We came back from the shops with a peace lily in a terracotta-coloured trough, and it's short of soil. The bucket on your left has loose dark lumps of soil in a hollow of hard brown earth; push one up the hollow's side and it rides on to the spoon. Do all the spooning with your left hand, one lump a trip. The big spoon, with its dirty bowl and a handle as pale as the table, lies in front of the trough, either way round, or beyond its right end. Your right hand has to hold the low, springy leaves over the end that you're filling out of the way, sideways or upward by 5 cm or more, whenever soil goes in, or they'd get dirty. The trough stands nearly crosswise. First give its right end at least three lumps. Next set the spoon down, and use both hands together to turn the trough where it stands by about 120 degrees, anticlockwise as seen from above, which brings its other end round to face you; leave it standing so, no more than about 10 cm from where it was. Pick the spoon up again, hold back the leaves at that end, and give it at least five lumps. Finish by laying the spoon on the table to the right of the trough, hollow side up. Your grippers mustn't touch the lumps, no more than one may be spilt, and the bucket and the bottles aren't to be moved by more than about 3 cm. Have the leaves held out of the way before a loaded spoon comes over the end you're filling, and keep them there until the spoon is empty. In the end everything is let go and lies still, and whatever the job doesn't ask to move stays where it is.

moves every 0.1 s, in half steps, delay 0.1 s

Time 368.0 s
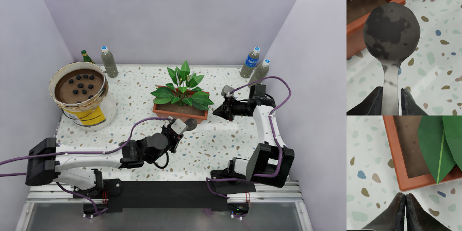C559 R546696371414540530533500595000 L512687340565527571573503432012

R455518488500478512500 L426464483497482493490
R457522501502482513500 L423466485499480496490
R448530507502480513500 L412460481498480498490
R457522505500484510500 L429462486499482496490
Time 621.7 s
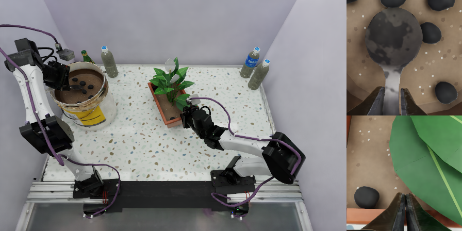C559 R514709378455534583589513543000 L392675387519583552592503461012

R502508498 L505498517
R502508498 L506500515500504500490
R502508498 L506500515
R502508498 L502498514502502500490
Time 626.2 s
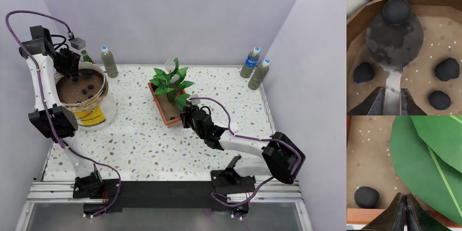C559 R514709378455534583589513543000 L398674405523580556587509452012

R502508498 L504470501510502504490
R502508498 L504464501511502504490
R502508498 L504466499514500500490
R502508498 L505474495513500498490
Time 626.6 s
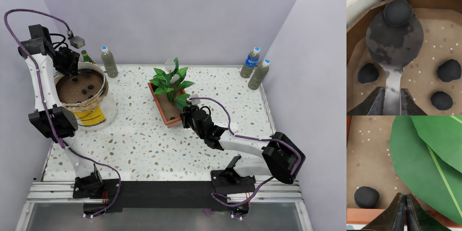C559 R514709378455534583589513543000 L397672406522579558587511452012

R502508498 L506476489515498492490
R502508498 L506472489522496488490
R502508498 L508468487531494483490
R502508498 L504464489536490480490
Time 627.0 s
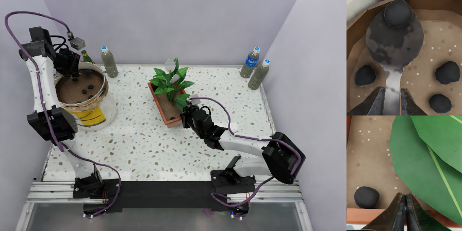C559 R514709378455534583589513543000 L398673405524577559587510452012

R502508498 L504468490541488476490
R502508498 L505472495543488477490
R502508498 L506478499541490476490
R502508498 L508478503538492478490
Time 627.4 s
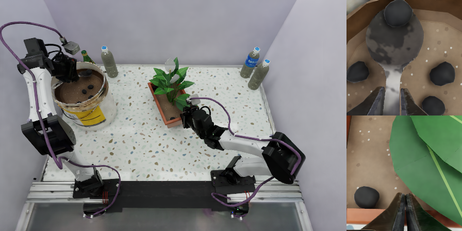C559 R514709378455534583589513543000 L398675402526567570591507459012

R502508498 L505476507536494482490
R502508498 L507478505536494482490
R502508498 L508480499533494483490
R502508498 L509478497533494483490
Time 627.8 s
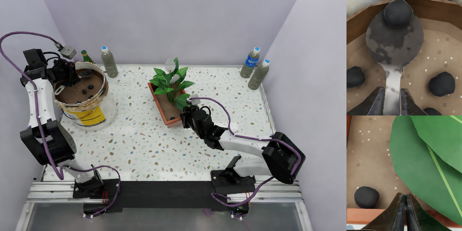C559 R514709378455534583589513543000 L398677402528556578593503464012

R502508498 L506472501526496488490
R502508498 L506466503522498492490
R502508498 L506464503517500495490
R502508498 L506466503516502499490
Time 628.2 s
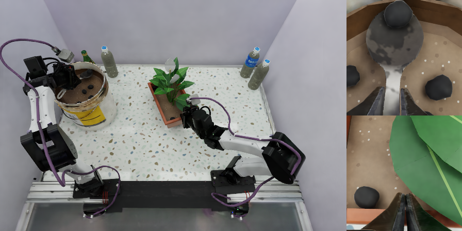C559 R514709378455534583589513543000 L398678402528550582595500467012

R502508498 L504468503516502501490
R502508498 L504470501516502501490
R502508498 L504472501514502500490
R502508498 L502480500510502500490
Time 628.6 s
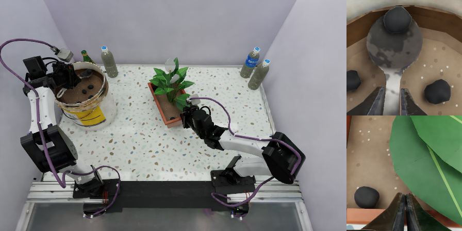C559 R514709378455534583589513543000 L398676402529546584594501467012

R502508498 L500490498
R502508498 L499506494
R502508498 L499516492492498497490
R502508498 L501516492492498499490
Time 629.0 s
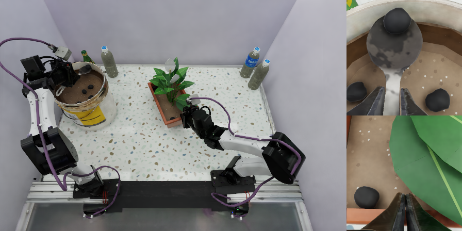C559 R514709378455534583589513543000 L398672403529541586594504466012

R502508498 L501514494492498499490
R502508498 L501512494494498499490
R502508498 L501512494494498499490
R502508498 L499508496
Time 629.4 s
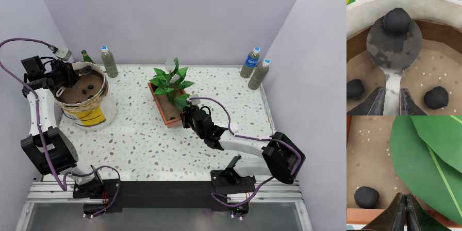C559 R514709378455534583589513543000 L399673402530542586594503466012

R502508498 L498506498
R502508498
R502508498
R502508498
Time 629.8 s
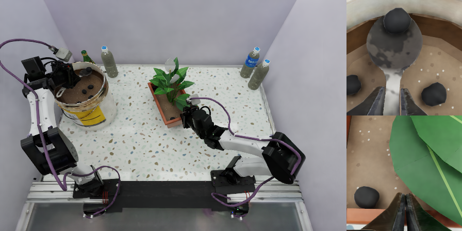C559 R514709378455534583589513543000 L399674402530543585594501467012

R502508498
R502508498
R502508498
R502508498
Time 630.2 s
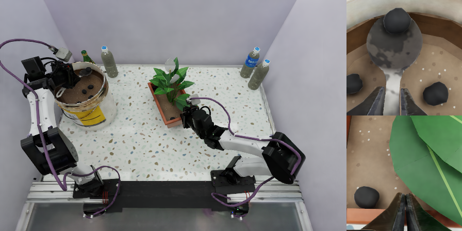C559 R514709378455534583589513543000 L398674402529544585594502467012

R502508498 L500488498506500499490
R502508498 L499476494513500496490
R502508498 L498464487519498493490
R502508498 L496452485526498492490
R502508498 L501430484534498492490
R502508498 L506418487538500490490
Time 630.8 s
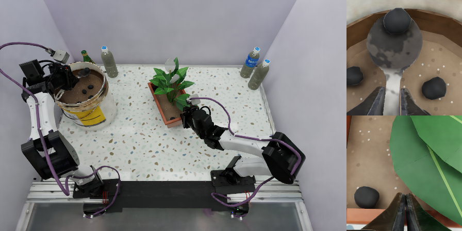C559 R514709378455534583589513543000 L398673399527539588596500470012

R502508498 L531428475536504492490
R502508498 L551440462532506493490
R502508498 L560458457525508494490
R502508498 L571466455521508495490
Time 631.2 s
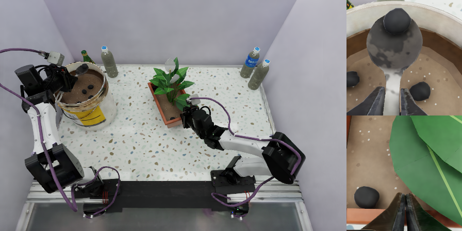C559 R514709378455534583589513543000 L401665394526527593596501473012

R502508498 L574474458517508497490
R502508498 L580486457515508496490
R502508498 L554492471511504498490
R502508498 L547494472508502499490
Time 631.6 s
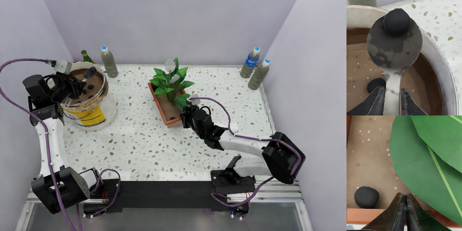C559 R514709378455534583589513543000 L413663385531520593595501468012

R502508498 L545494471508500499490
R502508498 L559502463509500497490
R502508498 L545500471506500499490
R502508498 L545500471506500499490
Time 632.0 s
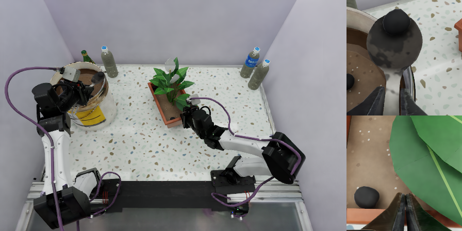C559 R514709378455534583589513543000 L423662378534516593594502465012

R502508498 L545506475506500499490
R502508498 L556524469502502498490
R502508498 L569528465502508498490
R502508498 L566526469504508501490
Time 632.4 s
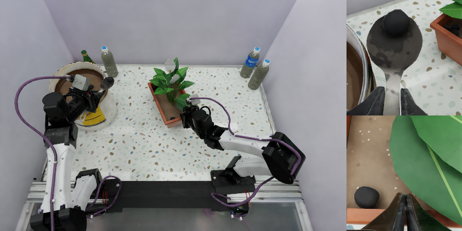C559 R514709378455534583589513543000 L433663372539513591592503460012

R502508498 L559530476502508500490
R502508498 L560542482500510502490
R502508498 L559546488500512502490
R502508498 L556542493501512504490
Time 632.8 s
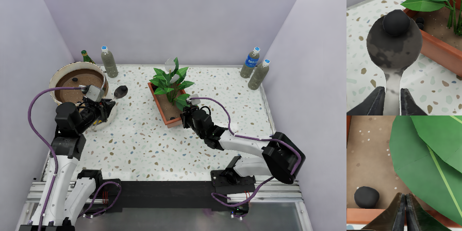C559 R514709378455534583589513543000 L445668365548513587587504451012

R502508498 L557542500503518505490
R502508498 L558538506507520505490
R502508498 L555534509509522506490
R502508498 L563536513511526508490
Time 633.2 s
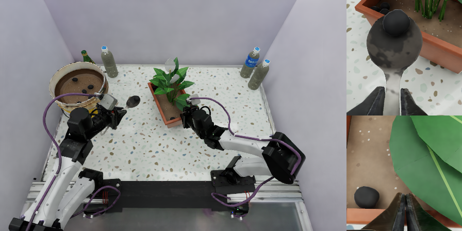C559 R514709378455534583589513543000 L455677361558517579580504440011

R502508498 L566538515512528510490
R502508498 L568538516513530508490
R502508498 L571536524514530513490
R502508498 L574532533516530513490
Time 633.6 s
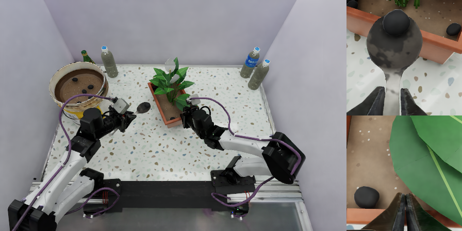C559 R514709378455534583589513543000 L465687362567523570571505430011

R502508498 L574520539520532514490
R502508498 L575514547523530518490
R502508498 L568502554525526519490
R502508498 L562482555530522515490
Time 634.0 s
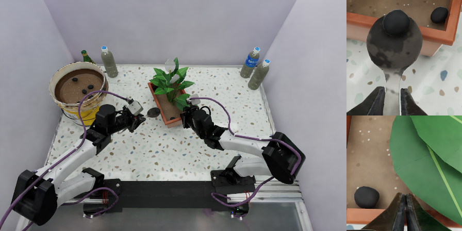C559 R514709378455534583589513543000 L474699365574532560560509421011

R502508498 L556468554537520521490
R502508498 L546466549539518523490
R502508498 L538470541536514524490
R502508498 L528480535534510528490
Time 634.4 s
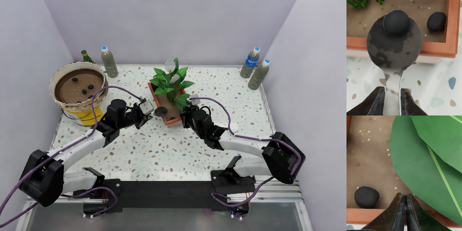C559 R514709378455534583589513543000 L481700370576535554550521416011

R502508498 L521490530531508530490
R502508498 L520496526527508531490
R502508498 L514496525522504524490
R502508498 L512496524524506526490
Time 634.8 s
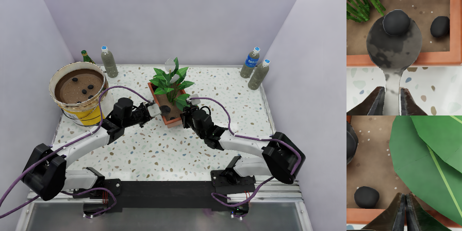C559 R514709378455534583589513543000 L485700371574539554542536417011

R502508498 L512496522528508529490
R502508498 L514494523526508527490
R502508498 L513490520533512530490
R502508498 L506486521539514531490
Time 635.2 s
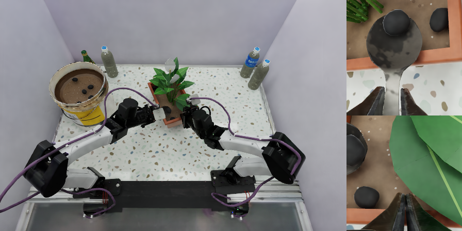C559 R514709378455534583589513543000 L486702371572544554533547418011

R502508498 L507482519545518534490
R502508498 L505482519547520536490
R502508498 L505484517549520537490
R502508498 L504486515549522537490
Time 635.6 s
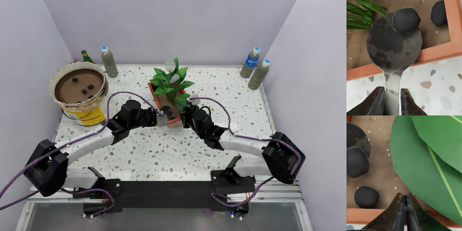C559 R514709378455534583589513543000 L487702372571545555518563425011

R502508498 L504490513549522537490
R502508498 L502492511549522537490
R502508498 L503494509548522539490
R502508498 L501494508550522537490
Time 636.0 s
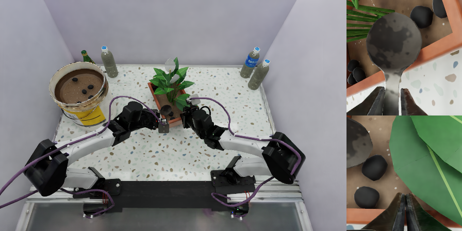C559 R514709378455534583589513543000 L488701372570546555499578437011

R502508498 L498496510550522539490
R502508498 L496496510550520539490
R502508498 L496496510547518536490
R502508498 L495496507545516534490
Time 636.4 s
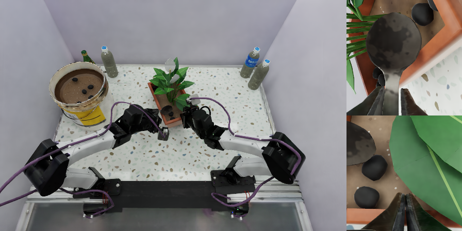C559 R514709378455534583589513543000 L488701372569546556479587455011

R502508498 L495498507532512526490
R502508498 L495498507523506518490
R502508498 L495498507514502511490
R502508498 L497498506511500506490
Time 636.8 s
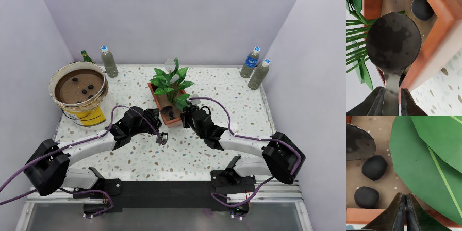C559 R514709378455534583589513543000 L489701372568546557467589468011

R502508498 L495500505507500505490
R502508498 L497500504508500503490
R502508498 L497500504506498503490
R502508498
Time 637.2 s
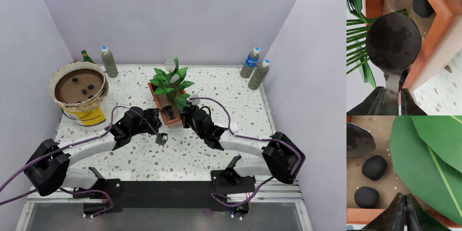C559 R514709378455534583589513543000 L488700372568545558465589471011

R502508498 L497500504
R502508498
R502508498
R502508498
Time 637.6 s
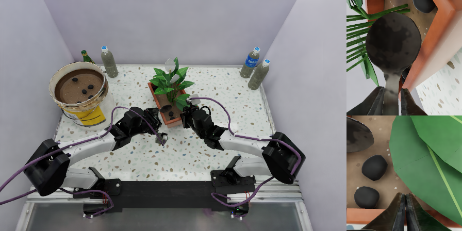C559 R514709378455534583589513543000 L488700373567545559465589472011

R502508498
R502508498 L486490487490494488490
R502508498 L472476475482490475490
R502508498 L454464462475482465490
R502508498 L447458454469478458490
R502508498 L441460453465472457490
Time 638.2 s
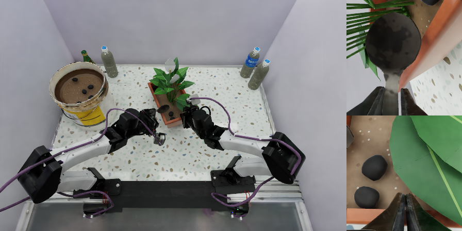C559 R514709378455534583589513543000 L484696370568541561475591467011

R502508498 L437474451460470459490
R502508498 L435486450460466463490
R502508498 L433492452459462465490
R502508498 L433490462459456467490
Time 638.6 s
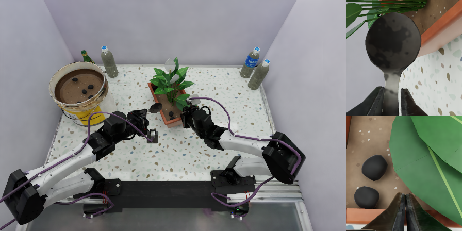C559 R514709378455534583589513543000 L476687363567533566499590456011

R502508498 L438488469461454469490
R502508498 L445476480465452470490
R502508498 L449456491471450469490
R502508498 L453434502477446466490
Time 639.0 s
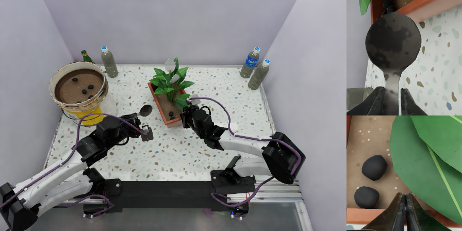C559 R514709378455534583589513543000 L467686359557536574520581445011

R502508498 L456428509481444466490
R502508498 L457428513483444469490
R502508498 L459434517483444471490
R502508498 L458438521483442471490
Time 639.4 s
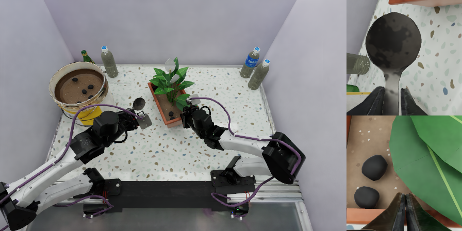C559 R514709378455534583589513543000 L462676360543534584544573448011

R502508498 L458436519485442471490
R502508498 L456436521485442471490
R502508498 L454438519487442469490
R502508498 L448444520487442469490
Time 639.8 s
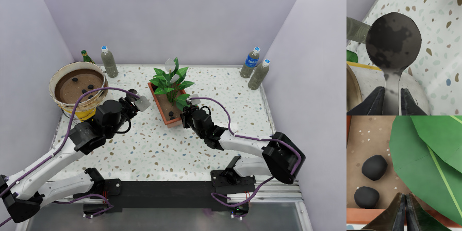C559 R514709378455534583589513543000 L457667364525536590564564457011

R502508498 L444450519487442469490
R502508498 L435456521487440469490
R502508498 L433460523489442470490
R502508498 L429466522489442470490
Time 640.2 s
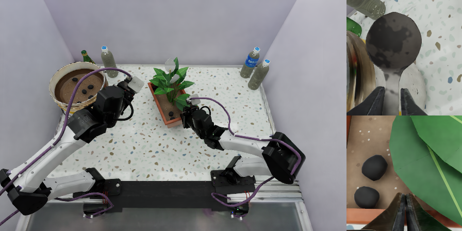C559 R514709378455534583589513543000 L452659369507538592581552473011

R502508498 L427470522489444470490
R502508498 L425474522491444470490
R502508498 L423480521493446468490
R502508498 L417488520493446468490
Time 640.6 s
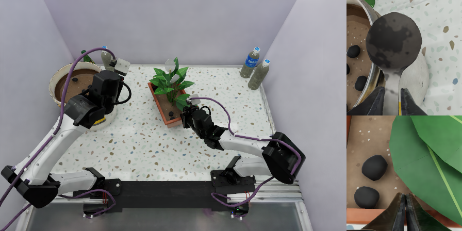C559 R514709378455534583589513543000 L442654374488542590591540493011

R502508498 L415492520496446467490
R502508498 L415496522498448467490
R502508498 L419500525498450465490
R502508498 L418500527498452463490
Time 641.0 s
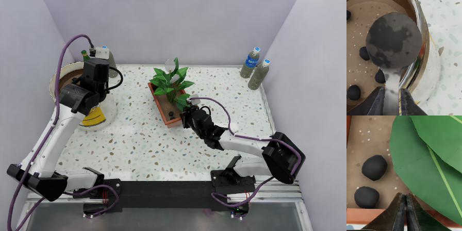C559 R514709378455534583589513543000 L428654378469546584594528519011

R502508498 L420500529500454462490
R502508498 L422504529500456462490
R502508498 L424508528500456462490
R502508498 L435526523500462465490
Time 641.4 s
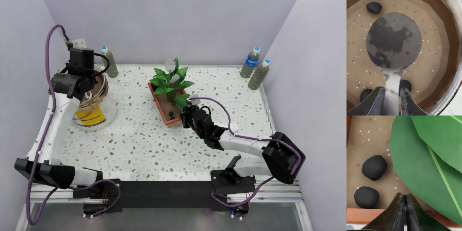C559 R514709378455534583589513543000 L413655384456551574589514543011

R502508498 L448542520499466469490
R502508498 L472538507498478475490
R502508498 L485546504497486481490
R502508498 L493552503496490485490
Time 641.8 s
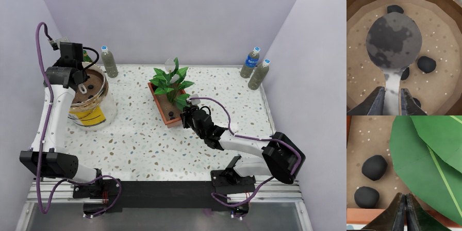C559 R514709378455534583589513543000 L405659387451556567582505557011

R502508498 L493558503496492489490
R502508498 L493540503500494490490
R502508498 L495524505504494490490
R502508498 L495512505508494491490
